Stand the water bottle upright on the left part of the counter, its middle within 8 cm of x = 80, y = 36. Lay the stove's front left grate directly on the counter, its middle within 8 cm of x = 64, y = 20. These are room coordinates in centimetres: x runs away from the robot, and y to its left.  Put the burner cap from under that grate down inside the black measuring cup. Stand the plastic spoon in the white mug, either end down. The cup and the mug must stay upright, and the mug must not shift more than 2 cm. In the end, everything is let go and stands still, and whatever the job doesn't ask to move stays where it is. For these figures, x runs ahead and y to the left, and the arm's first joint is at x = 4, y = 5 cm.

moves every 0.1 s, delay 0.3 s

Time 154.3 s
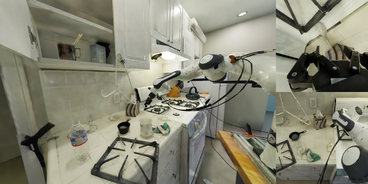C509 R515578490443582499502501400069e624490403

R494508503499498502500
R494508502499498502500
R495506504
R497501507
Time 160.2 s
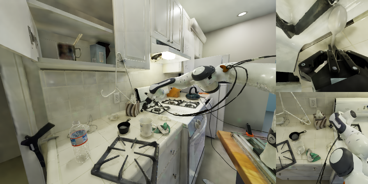C509 R505592489441581494508499400006e612507401

R502501500
R502501500
R502501500
R502501500
R502501500
R502501499
R502501500
R502501500
R502501500
R502501500
R502501500
R502501500
R503491500
R505482500
R509470499501500498495
R511457498
R522442492506497492495
R533433485509496487495
R538434470512493482495
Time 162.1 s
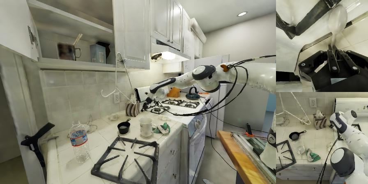C509 R507590489442581494509499400006e614502401

R542440458515491478495
R536453449514491479495
R531464445513491480495
R525472448512492483495
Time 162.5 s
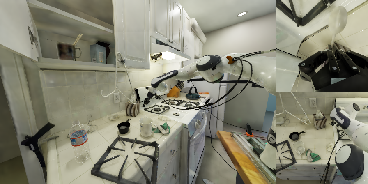C509 R513574485451587496517506402006e619485400

R520476450512491484495
R516477451512491486495
R511477453512491487495
R508475452513490487495
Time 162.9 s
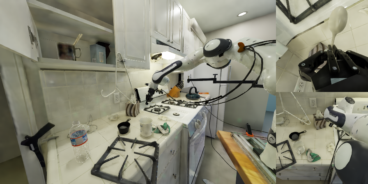C509 R520567470466594499530510405006e622466392

R507474452513489487495
R506474454513490488495
R506474454513489488495
R506474453512489488495
